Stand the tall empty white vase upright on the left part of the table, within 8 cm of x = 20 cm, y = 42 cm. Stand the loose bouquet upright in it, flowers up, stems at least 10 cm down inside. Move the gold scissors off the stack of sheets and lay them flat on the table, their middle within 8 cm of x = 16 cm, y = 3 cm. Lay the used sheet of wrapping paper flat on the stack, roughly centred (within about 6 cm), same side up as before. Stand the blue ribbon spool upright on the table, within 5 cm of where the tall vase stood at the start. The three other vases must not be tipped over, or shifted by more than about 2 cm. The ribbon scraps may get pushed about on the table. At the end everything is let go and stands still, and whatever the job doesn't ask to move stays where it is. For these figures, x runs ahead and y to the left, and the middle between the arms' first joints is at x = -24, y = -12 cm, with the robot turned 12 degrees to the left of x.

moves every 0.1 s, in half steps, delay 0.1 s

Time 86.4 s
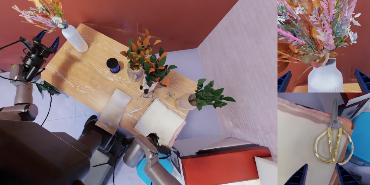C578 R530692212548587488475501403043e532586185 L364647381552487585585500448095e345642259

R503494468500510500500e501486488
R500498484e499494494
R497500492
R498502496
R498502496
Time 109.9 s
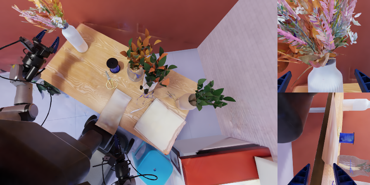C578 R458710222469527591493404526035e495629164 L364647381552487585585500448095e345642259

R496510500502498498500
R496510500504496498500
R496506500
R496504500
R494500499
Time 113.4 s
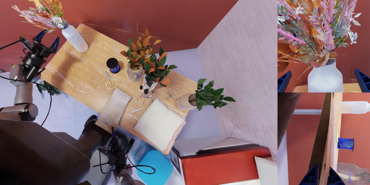C578 R451710237468525591492403524009e495632170 L364647381552487585585500448095e345642259

R514462503512500503492
R519448506515502505495
R519438506517500506500
R517440506517500506500
R515448507515500505500
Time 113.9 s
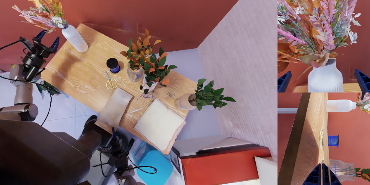C578 R455698238468512594496401512002e499629169 L364647381552487585585500448095e345642259

R508462503510500503500
R508476503506500503499
R504488502
R502494502
hold
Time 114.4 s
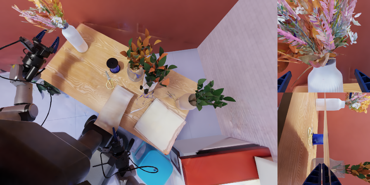C578 R456692239467506594499400506001e501627169 L364647381552487585585500448095e345642259

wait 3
R512498495500502500499
R523500492500504500499
R519502492
R519502492500504498499
R525502492500506498499
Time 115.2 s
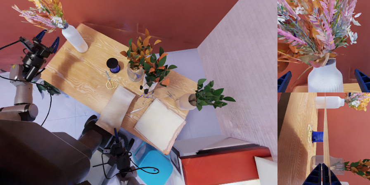C578 R459691238469505595499400505001e502627168 L364647381552487585585500448095e345642259

R531504491498506500499
R531502491498506500499
R531502489
R529502489500504498499
R529504491500506498499
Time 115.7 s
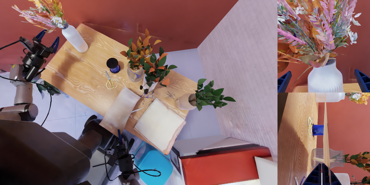C578 R466691236473506596499400506001e503626167 L364647381552487585585500448095e345642259

R529502491500506500499
R529502489500506500499
R531502489500506498499
R531504489498506498499
R531502489
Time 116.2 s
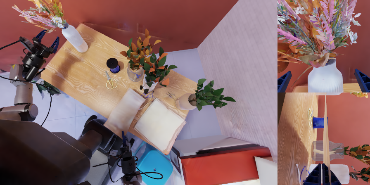C578 R473692233477506597499400506001e503625166 L364647381552487585585500448095e345642259

R531502489500506500499
R531502491500506500499
R527502491500506500499
R529502491500506498499
R531502489500506498499
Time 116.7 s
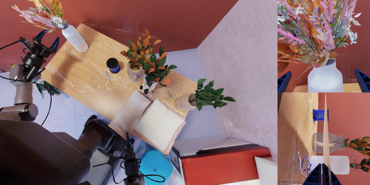C578 R480692231481506598499400506001e503624165 L364647381552487585585500448095e345642259

R531502489500506500499
R531502489498506500499
R529502489
R529502489500506498499
R531502489500506498499
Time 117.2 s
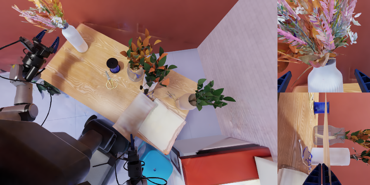C578 R487692229485507599500400507001e503624164 L364647381552487585585500448095e345642259

R527502489500506500499
R529502491500506500499
R529502491500506500499
R529502489500506498499
R529502489500508498499
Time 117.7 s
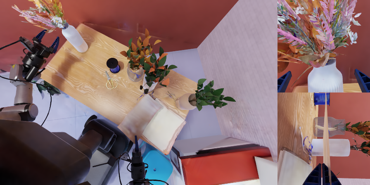C578 R495693226490507599499400507001e502624164 L364647381552487585585500448095e345642259

R527502489498508500499
R527502489498506500499
R531502489500506500499
R531502489500506498499
R527502491500506498499
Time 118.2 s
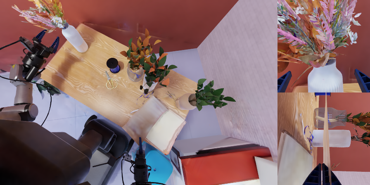C578 R502693223495508600500400508001e501625163 L364647381552487585585500448095e345642259

R529502491500506500499
R529502489498506500499
R527502489498508500499
R529504489498508500499
R529504489500506498499
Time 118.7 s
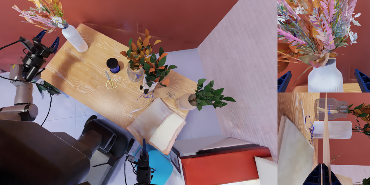C578 R509694221501509600500400509001e500625163 L364647381552487585585500448095e345642259

R523502492500504498499
R521508492496506500499e491500489
R523512490494506501499e495498488
R529510489494508499499
R521512492494504499499
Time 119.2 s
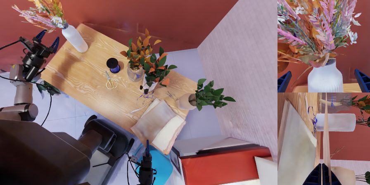C578 R515695219505512599501401512001e499626162 L364647381552487585585500448095e345642259

R517508492496504500499
R518508494496504500499
R516510494496504500499
R512512497494502499499
R506512499494502499499
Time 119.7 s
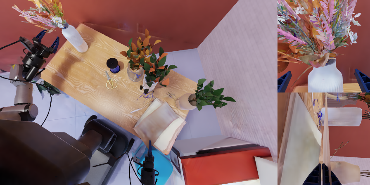C578 R519698217507516598501401516002e499625162 L364647381552487585585500448095e345642259

R504510500496502500499
R504510498496502500499
R504510498494500501499
R504512500494500501499
R504514498494502501499
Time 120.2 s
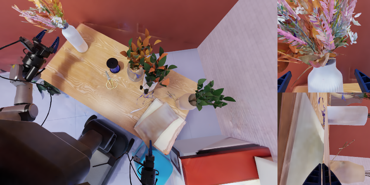C578 R520700217508519598501402519002e500624161 L364647381552487585585500448095e345642259

R502516496492502501499
R502516496492500501499
R501512494
R502514496494500501498
R500516496492502501498
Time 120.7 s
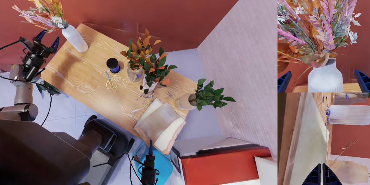C578 R521702217508523597502403523003e501623161 L364647381552487585585500448095e345642259

R500518496492502501497
R499516494492500501497
R499514494494500501497
R499510494
R500510496
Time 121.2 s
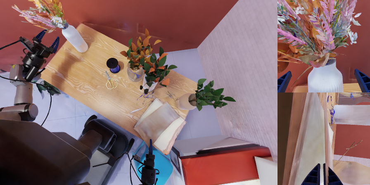C578 R521704217509526596502403526005e502623161 L364647381552487585585500448095e345642259

R500508496
R498508496
R498508496
R498506496
R500504496
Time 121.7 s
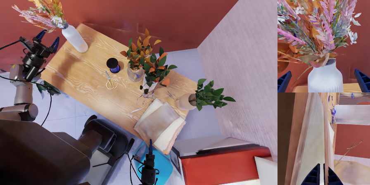C578 R521704217509526596502404526005e502623161 L364647381552487585585500448095e345642259

hold
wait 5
R500500500500500500514
R500500500500500500511
R500494502502500500507
R501494506
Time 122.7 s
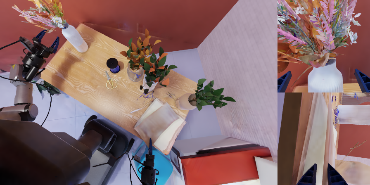C578 R521706216509528595502404528015e502623161 L364647381552487585585500448095e345642259

R500496504
R502496504
R502498502496500500500
R500498502492500501500
R502496498484500502506
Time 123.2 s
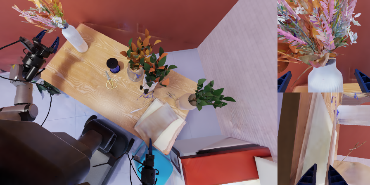C578 R520705217509530595502404529015e504620160 L364647381552487585585500448095e345642259

R500496496476500504506
R499494486474500505510
R494494478474500505508
R491498473482500504505
R491498471490500503500
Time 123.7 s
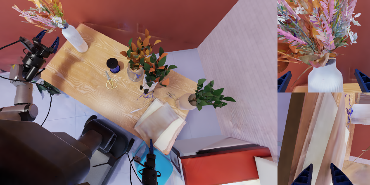C578 R521705214508547588504412547028e514606157 L364647381552487585585500448095e345642259

R493502467492500501500
R495502468492500501500
R493498471
R493494471
R493494469
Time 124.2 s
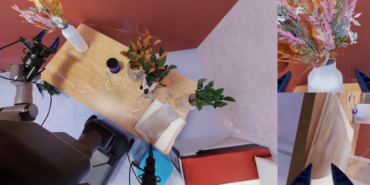C578 R520704207508551585505414551028e515603155 L364647381552487585585500448095e345642259

R495494468
R495494470
R495496472
R496498482
R495486468
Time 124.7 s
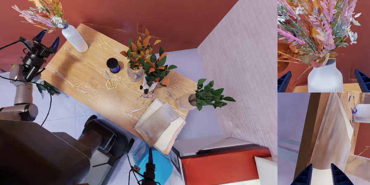C578 R520703201508551585505414551028e514602153 L364647381552487585585500448095e345642259

R491470451
R491474451
R493482467
R495490486
R495498494
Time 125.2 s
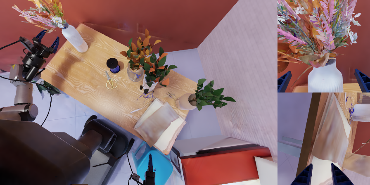C578 R519697193508552585505414551028e513598151 L364647381552487585585500448095e345642259

R496500498
R498500498
R498500498
R496500498
R498502498
R498500498
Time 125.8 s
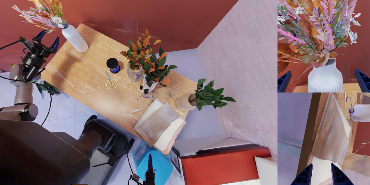C578 R518697193508552585505414552028e514598151 L364647381552487585585500448095e345642259

R500500498
hold
hold
hold
hold
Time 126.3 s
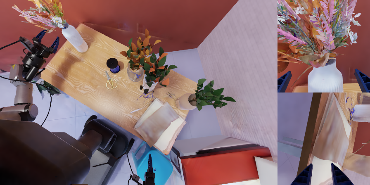C578 R518697192508552585505415552028e514598151 L364647381552487585585500448095e345642259

hold
hold
hold
hold
hold
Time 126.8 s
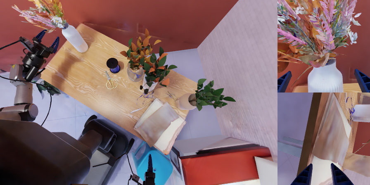C578 R518697192508552585505415552028e514598151 L364647381552487585585500448095e345642259

hold
hold
hold
hold
hold
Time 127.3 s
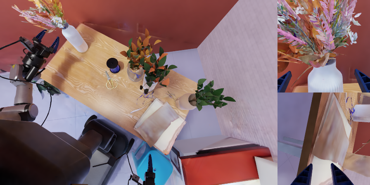C578 R518697192508552585505415552028e514598151 L364647381552487585585500448095e345642259

done
